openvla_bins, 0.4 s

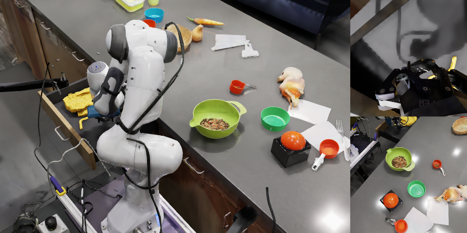R -316 14 1779, -4 60 80, -99 6 -9, 57. Camera 1138, 0 -74 -68

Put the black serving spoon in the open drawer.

127 137 139 127 129 130 49
